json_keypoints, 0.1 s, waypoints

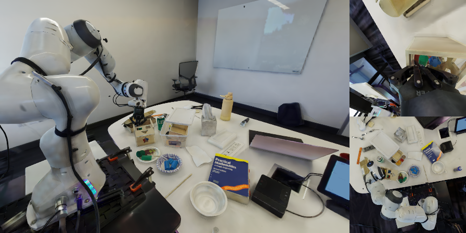R 410 350 108, -34 -10 -94, 85 -46 -26, 0. Camera 0 -485 631, 62 65 -44, 72 -70 -2
{"arm": {"points": [450.8, 362.2, 220.2, 401.7, 354.5, 110.5, 418.8, 345.4, 105.3]}}

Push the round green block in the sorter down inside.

{"arm": {"points": [449.1, 344.4, 220.1, 432.2, 331.3, 101.6, 450.6, 323.3, 101.5]}}
